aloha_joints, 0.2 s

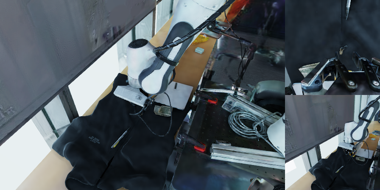R joints 3 42 1 -116 -3 157 99, 578 44 60, 0 0 -100, 100 -4 0, 40. Camera 295 579 741, 32 -64 -70, -89 -45 0
[0.052, 0.729, 0.025, -2.020, -0.048, 2.745, 1.720, 0.45]

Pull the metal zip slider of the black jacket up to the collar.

[0.053, 0.749, 0.025, -2.021, -0.050, 2.766, 1.717, 0.45]
